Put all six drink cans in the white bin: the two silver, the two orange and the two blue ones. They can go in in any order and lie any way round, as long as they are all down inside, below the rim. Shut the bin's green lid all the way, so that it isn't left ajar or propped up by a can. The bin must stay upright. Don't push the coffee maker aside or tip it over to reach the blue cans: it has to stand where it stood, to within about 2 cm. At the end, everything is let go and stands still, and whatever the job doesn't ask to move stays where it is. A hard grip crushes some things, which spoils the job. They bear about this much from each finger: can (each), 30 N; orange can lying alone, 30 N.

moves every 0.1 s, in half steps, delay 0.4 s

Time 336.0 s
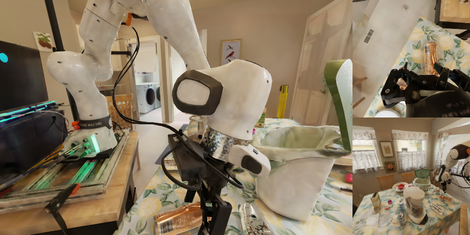C515 R506581311467594493477499597088e470434374

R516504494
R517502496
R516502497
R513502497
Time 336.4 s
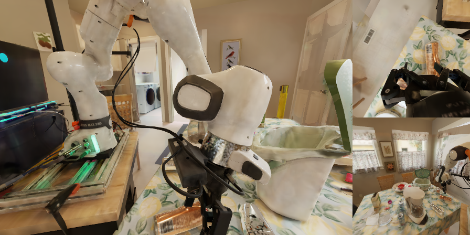C515 R506583310467594492477500597088e471435374

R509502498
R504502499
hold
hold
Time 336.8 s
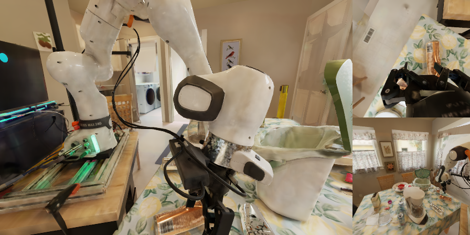C515 R507583310468594493477499597088e471436373

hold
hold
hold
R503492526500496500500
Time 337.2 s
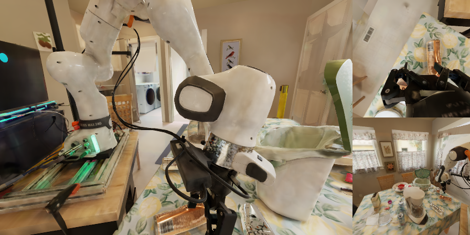C515 R508583310468595493477499597088e472436373

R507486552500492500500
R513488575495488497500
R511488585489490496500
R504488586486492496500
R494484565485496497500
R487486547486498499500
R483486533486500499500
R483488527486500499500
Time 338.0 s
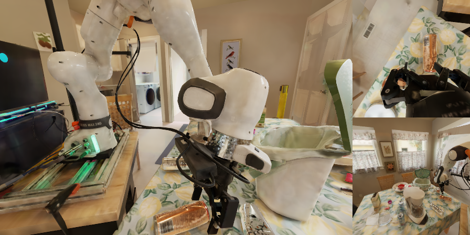C515 R513585318471595490471501596088e472435377

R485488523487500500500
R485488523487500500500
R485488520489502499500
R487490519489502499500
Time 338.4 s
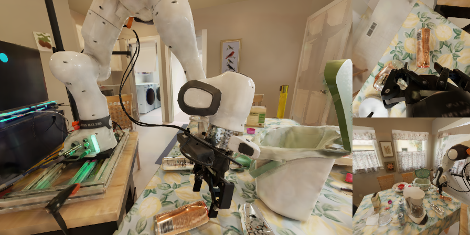C515 R514585326472595485469506595088e472434383

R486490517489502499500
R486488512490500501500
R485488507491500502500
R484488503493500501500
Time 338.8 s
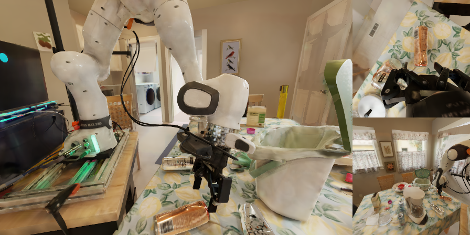C515 R515586330473595482469509595088e473434386

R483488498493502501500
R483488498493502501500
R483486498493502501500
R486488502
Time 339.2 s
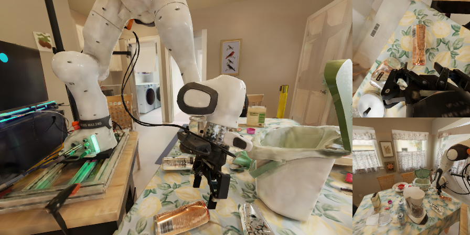C515 R515586332474594480469511594088e473434387

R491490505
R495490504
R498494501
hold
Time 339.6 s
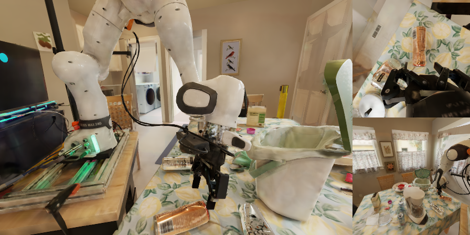C515 R514586331473594478469513594088e473433388

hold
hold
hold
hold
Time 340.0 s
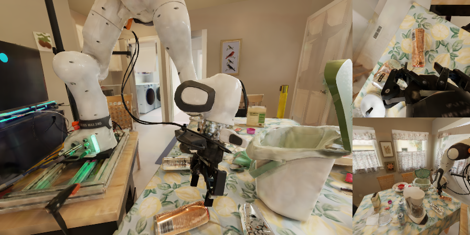C515 R513585332473594477470514594088e472432389

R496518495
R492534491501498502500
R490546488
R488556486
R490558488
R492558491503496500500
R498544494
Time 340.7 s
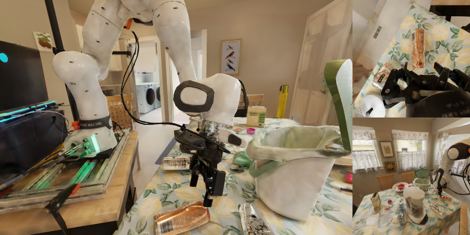C515 R512585331473594477470514594088e472433389

R501540494
R502536496
R505530496
R503532497
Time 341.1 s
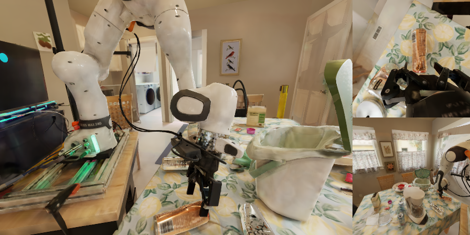C515 R509591330473593477470515594088e475436387

R503532497
R502534499
R502532499
R504528499
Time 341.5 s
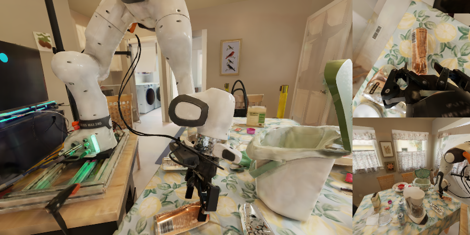C515 R508594329473593477469515594088e476438387

R507522499
R507516499
R510512499
R510512499503498500468
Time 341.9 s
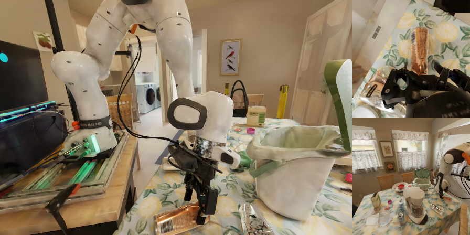C515 R507596329473593476469515594088e477439386

R510512499503498500468
R510512499503498500472
R510512499503498500481
R510512499503498500491
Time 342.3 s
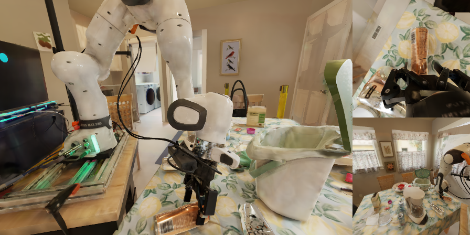C515 R507597329473593476469515594086e477440386

R509512498
R507512499
R503512500
R501510502
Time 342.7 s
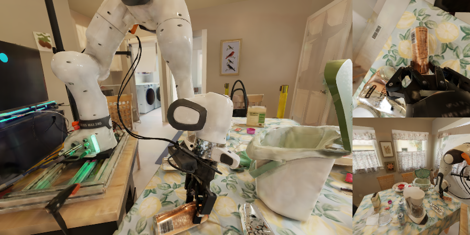C515 R507597329473593476469515594057e477440386

R500510503
R500510503
R500510503
R500510503
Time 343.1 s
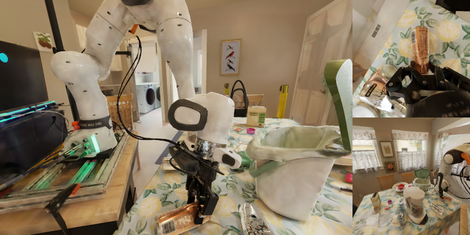C515 R508597329474594477468514594056e478440386

R498510501
R497510503
R497510503
R497510503
R497510503
R497510503
R497510503
R504482507
R509454511
R522416521503502497500
R530380533505502496500
R541350544505504493500
R546334553505504491500
R547332560504504489500
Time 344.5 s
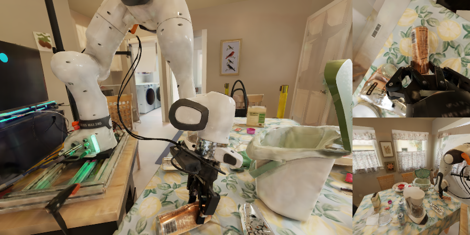C515 R510596329475594477468514594056e477439386

R545336564503504487500
R541340562497504484500
R540344558492502484500
R543350555486502480500
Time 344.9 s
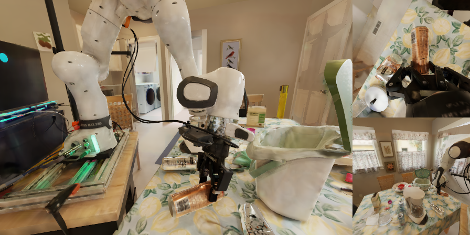C515 R520579333479596479469514594056e468429388

R548356554481502477500
R563370551480506473500
R575384549482510468500
R576408541486512470500
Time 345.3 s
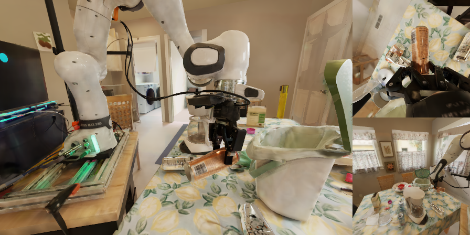C515 R532558341489597478469517594056e456419390

R576428528488512473500
R575444521490512475500
R556460511492510481500
R561468511495510481500
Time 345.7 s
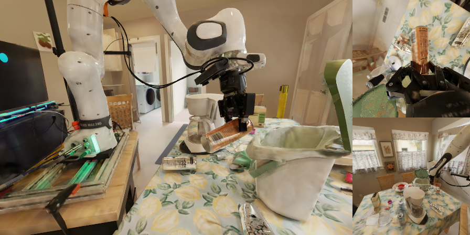C515 R545539350504595471473529592056e446414392

R570470512495510478500
R584470516495510475500
R567476515495508481500
R571478516496510483500
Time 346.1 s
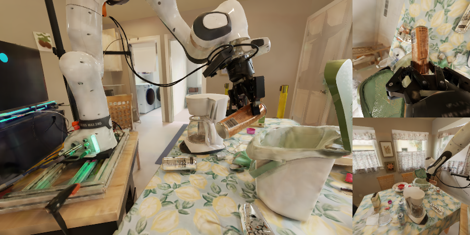C515 R556531354513594468481534592056e446413393

R579478517498510478500
R591476518498512476500
R572482515499510480500
R577486514500510482500
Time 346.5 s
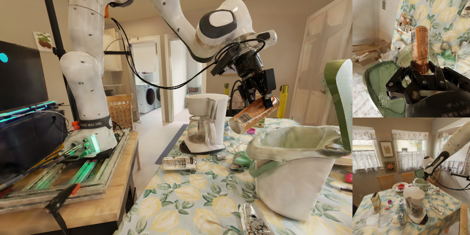C515 R567527356522592467487537592056e449415395

R577486514502510480500
R578486513502510480500
R571488511503510482500
R561494504503510485500
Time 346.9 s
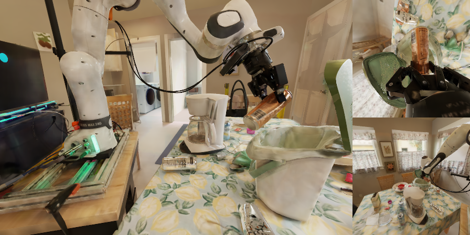C515 R578524359530589466494538592056e453417397

R551500499503508487500
R542502494502508490500
R535502492501506492500
R530500493502506493500
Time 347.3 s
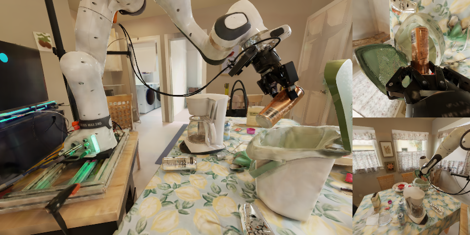C515 R588522361537586466499537593056e458421398

R527498495502506493500
R526498497502506493500
R526496497502506493500
R522498498502506493500
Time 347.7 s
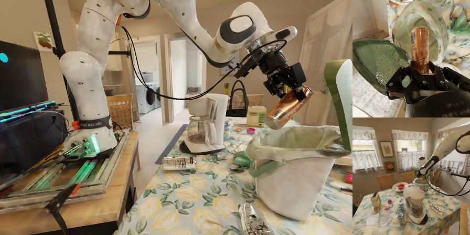C515 R594523360539585465502537593056e462424399

R514496498502504496500
R510496499
R506494501
R503494500
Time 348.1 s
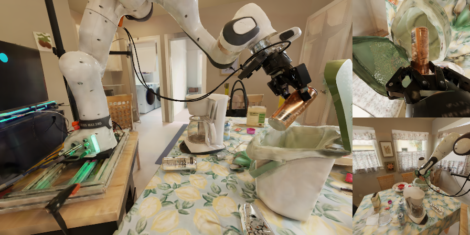C515 R597523360541585465504536593056e464425399

R503494500
R500494500
R500496500
hold
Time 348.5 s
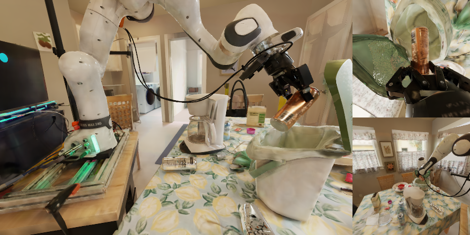C515 R598524360541584466504536593056e465426399

hold
hold
R504522492506504501500
R511546485513506503500
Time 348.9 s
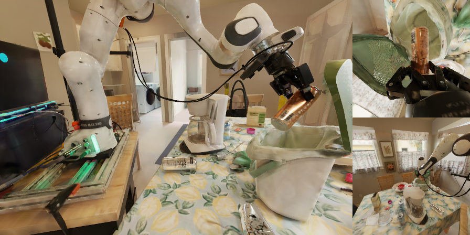C515 R599523360542584466505536593056e465426399

R512574480518508503500
R514592476518506506500
R514602476518504506500
R515602480515502506500
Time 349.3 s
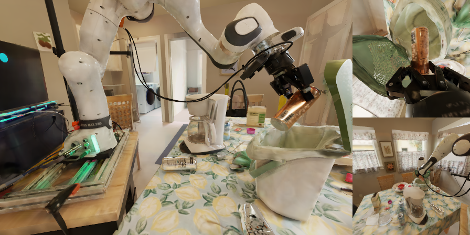C515 R599524360541585466507534594056e466427399

R514600486515500506500
R513600487514498504500
R512596490513498503500
R509592490510498502500
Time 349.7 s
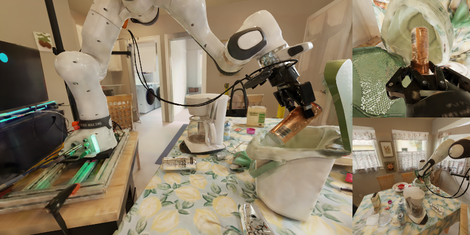C515 R599537356537589473512524596056e471432395

R511584491507498502500
R511576494507496502500
R512566495506496501500
R510560497504494499500
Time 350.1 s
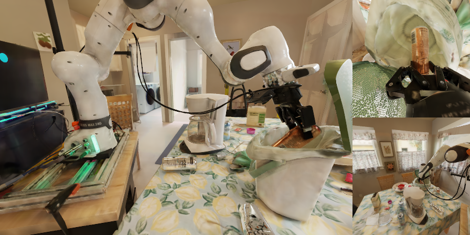C515 R599552354534592480514516598056e477438391

R507550496
R506546498
R504540499500496500500
R504534502
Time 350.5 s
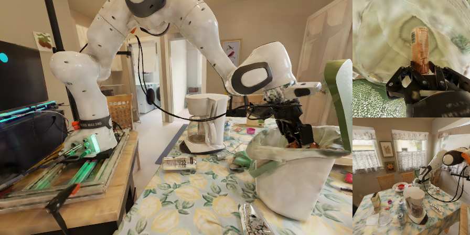C515 R599563353532593483516512598056e481445388

R504530502
R504526502
R506518501
R506512501
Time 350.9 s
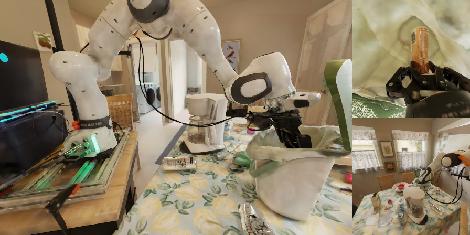C515 R598570352532593484516511598056e483448386

R506506501
R506502501
R504502502502494499507
R504502502502494499507
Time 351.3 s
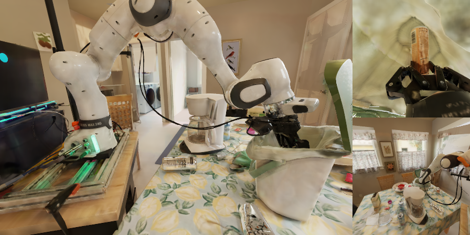C515 R598574352532593484516511598056e484450386

R503502500500496500506
hold
hold
hold
